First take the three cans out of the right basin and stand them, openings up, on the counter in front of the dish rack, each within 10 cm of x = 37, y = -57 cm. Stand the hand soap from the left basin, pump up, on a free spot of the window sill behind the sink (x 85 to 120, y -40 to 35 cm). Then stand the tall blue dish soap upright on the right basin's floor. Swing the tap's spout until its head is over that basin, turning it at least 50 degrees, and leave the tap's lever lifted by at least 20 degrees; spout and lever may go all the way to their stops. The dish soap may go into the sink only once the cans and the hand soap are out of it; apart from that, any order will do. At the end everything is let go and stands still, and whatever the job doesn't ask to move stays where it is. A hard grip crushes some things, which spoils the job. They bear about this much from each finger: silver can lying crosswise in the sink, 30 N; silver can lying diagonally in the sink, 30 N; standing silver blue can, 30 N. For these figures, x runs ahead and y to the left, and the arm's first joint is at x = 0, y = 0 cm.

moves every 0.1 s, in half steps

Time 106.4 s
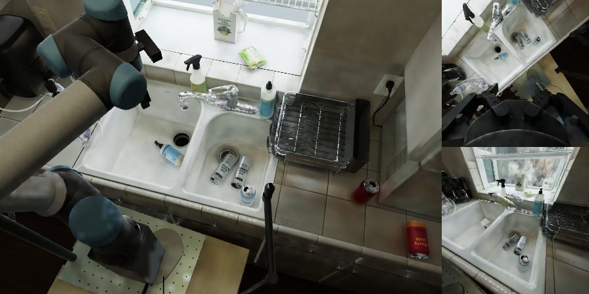C560 R440672392500600502554502416085

R512518501498506498500
R524538503497512496500
R546576506495524491500
R558600505493532489500
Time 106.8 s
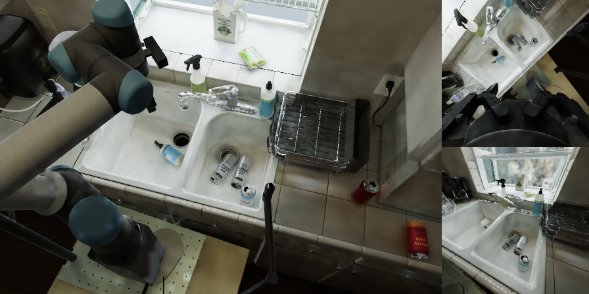C560 R445681393504600500546498411085

R572624505492542487500
R578632505490544487500
R582640506490546485500
R580642504490546485500
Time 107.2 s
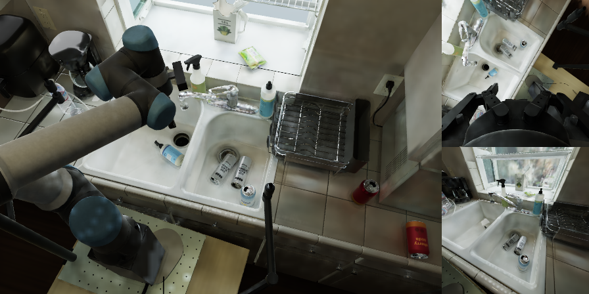C560 R460704395513599493519490402085

R580642502490546485500
R580642502490546485500
R578640501492546483500
R576640501492546483500
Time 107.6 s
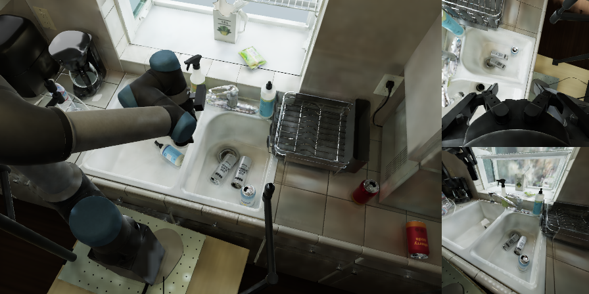C560 R475729396520596483489485402085

R577642499492546483500
R577642499492546483500
R579642499492546481500
R578640501492546479500
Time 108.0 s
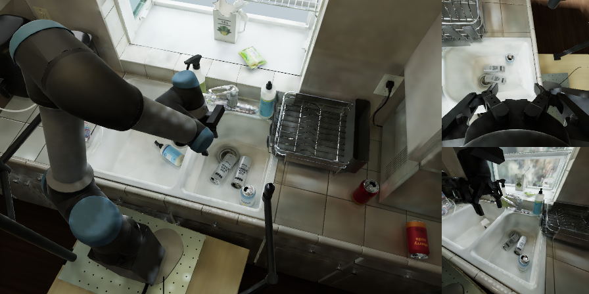C560 R490755397525593472459484410085

R579640499492544479500
R577638497494544479500
R577640493495544477500
R576640491493544475500
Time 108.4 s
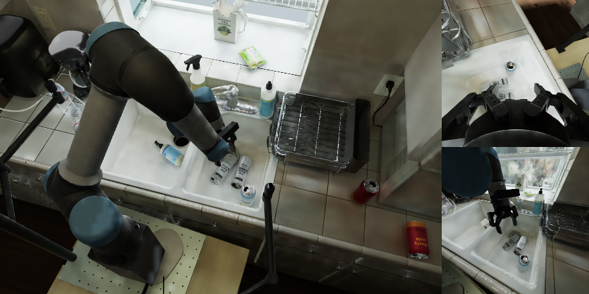C560 R505780397529588461434489426085

R575638483491540473500
R571634476489538473500
R561616463487532474500
R552602456485526476500
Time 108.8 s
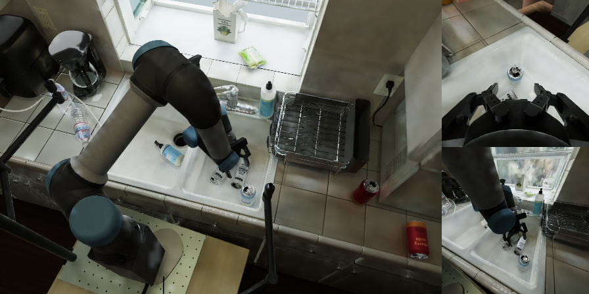C560 R518803393533579448417498444085

R536574456490514485500
R525556463493508491500
R511526477
R503512488
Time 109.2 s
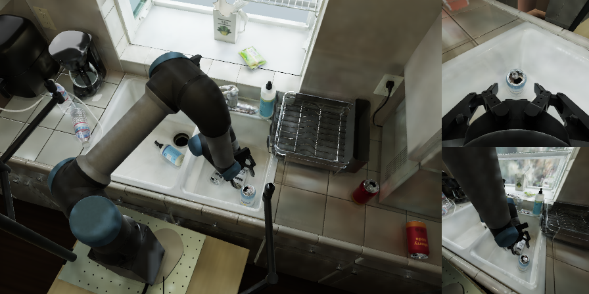C560 R522812387535575444415501448085

R498502496
R498502496
R498502496
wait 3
R505514489
R511528479
R520542470498500500500
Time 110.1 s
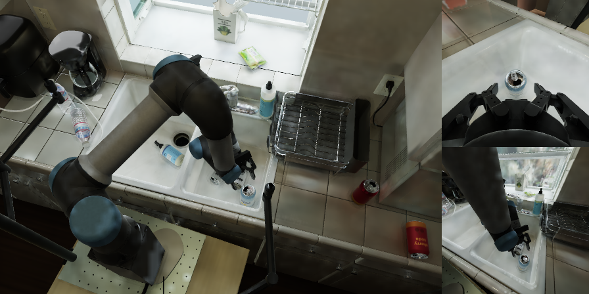C560 R523815384535575443415500448085

R522546468
R522542470496500500500
R517536474
R512520485498500500478
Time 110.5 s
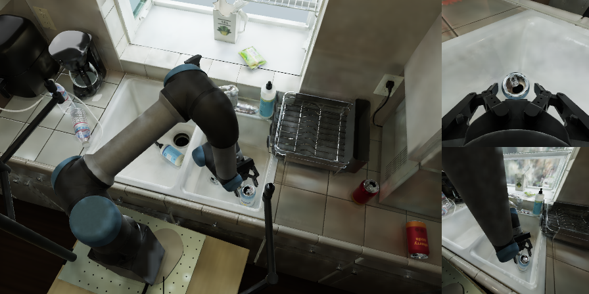C560 R527822379535574442414499448085

R507510493500500500478
R504500500500500500479
R502500500500500500494
hold
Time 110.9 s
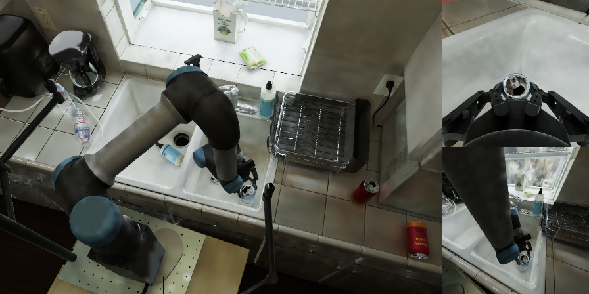C560 R527823379535574442414499448063

hold
R500476498
R499454494
R497418488
R496398485
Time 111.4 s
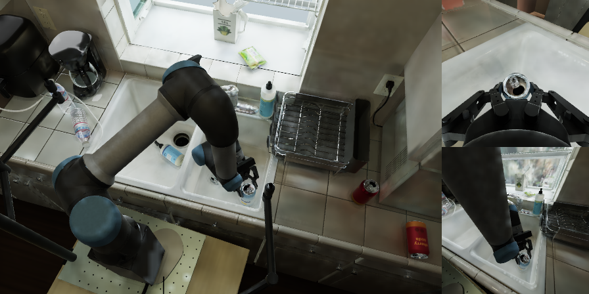C560 R526814377535574442414499448063

R497404488
R499424490
R501462494
R500482498
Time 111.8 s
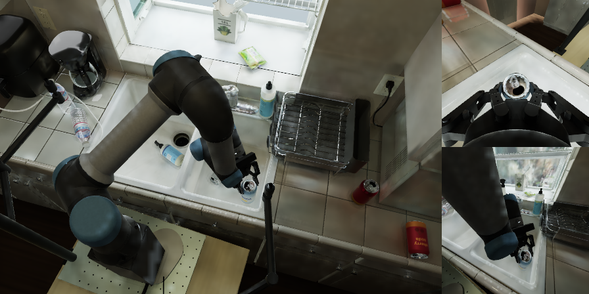C560 R526802375535574442414499448063

hold
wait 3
R496478500502500502500
R492458497503500504500
R483442506512510516500
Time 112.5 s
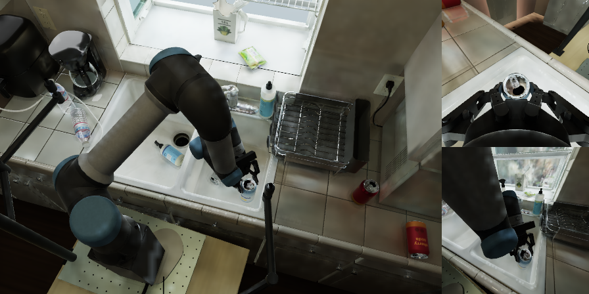C560 R525798375532575443414498449063

R476440517517518526500
R468436530518544532500
R465436536514562534500
R483432528505582523500
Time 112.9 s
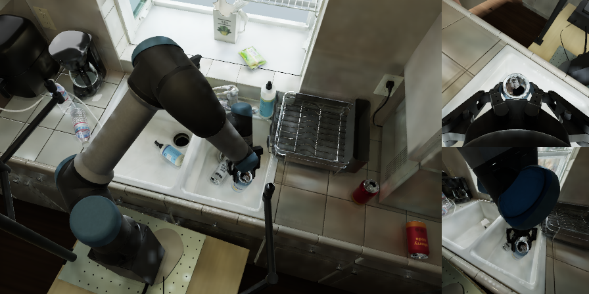C560 R519786380500584446405484475063

R500428518498586514500
R527424509490590503500
R541422509488590499500
R562426505486590496500
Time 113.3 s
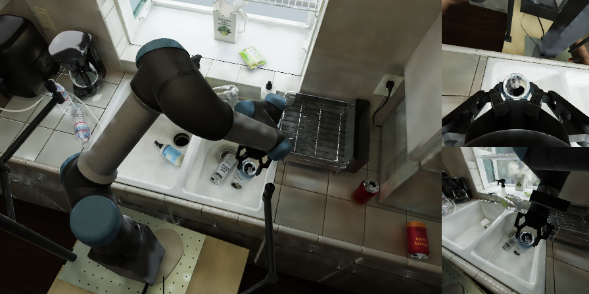C560 R524773382467580450407481531063

R568434504487592494500
R577446499486592496500
R577452495488592497500
R582462488490590499500
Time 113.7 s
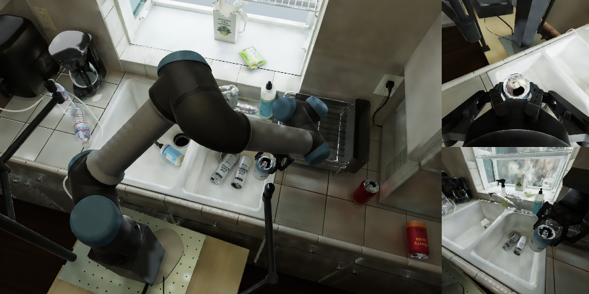C560 R538762382445578470439488579063

R584466488490592499500
R588472486490592501500
R588476488490592503500
R590486487491590505500
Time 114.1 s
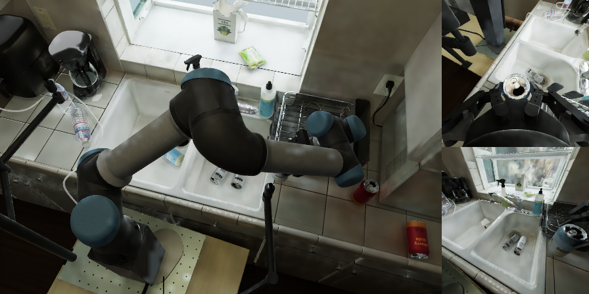C560 R554756379436577501493494600063

R592494487491588505500
R580516489493576505500
R567532492493564507500
R541560495497538506500
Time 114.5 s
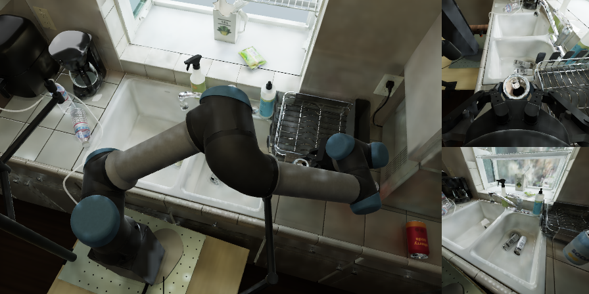C560 R568759377440575526538499592063

R525576497498522504500
R508576499500506500500
R502564500
R500546500
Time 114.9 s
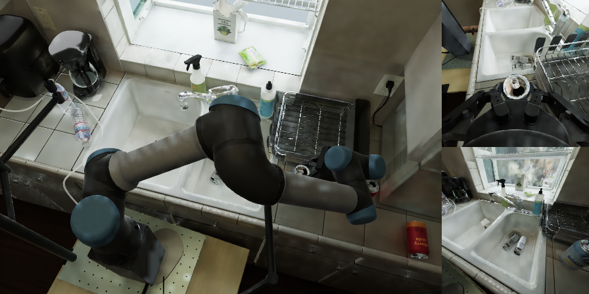C560 R570771377441575529544499590063

R498536500
R498520500
R498512500
R498506500
